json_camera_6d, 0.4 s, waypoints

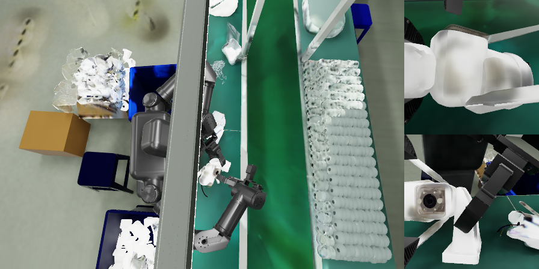R 104 230 1156, -65 -23 73, 68 27 69, 94. L 104 178 1253, 37 79 48, -64 -15 75, 62. Camera 1792, 0 -28 -96
{"right": {"position": [0.104, 0.230, 1.156], "rotation": [0.354, -0.935, 0.016, 0.677, 0.268, 0.685], "gripper": 0.094}, "left": {"position": [0.104, 0.178, 1.253], "rotation": [-0.669, 0.587, -0.455, -0.645, -0.154, 0.749], "gripper": 0.062}}

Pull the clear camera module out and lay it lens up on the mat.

{"right": {"position": [0.104, 0.225, 1.164], "rotation": [0.346, -0.938, -0.002, 0.686, 0.252, 0.682], "gripper": 0.062}, "left": {"position": [0.104, 0.178, 1.253], "rotation": [-0.667, 0.589, -0.456, -0.646, -0.153, 0.748], "gripper": 0.021}}
